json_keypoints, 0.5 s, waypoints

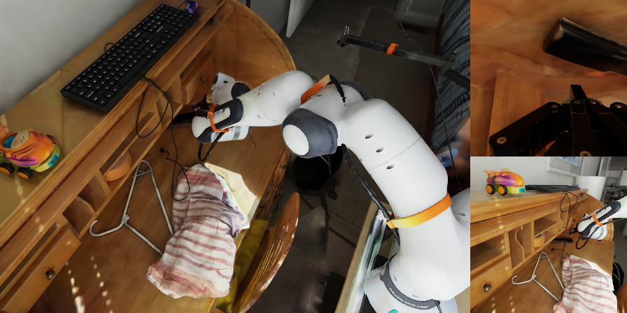R 797 -353 82, 67 -31 -68, 41 91 -1, 0. Camera 236 414 963, 29 -54 -79, -88 -47 0
{"arm": {"points": [717.2, -315.8, 163.8, 793.2, -361.7, 82.5, 801.4, -343.5, 82.4]}}

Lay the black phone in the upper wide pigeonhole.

{"arm": {"points": [732.7, -338.4, 136.9, 806.8, -383.6, 53.5, 815.0, -365.4, 53.4]}}
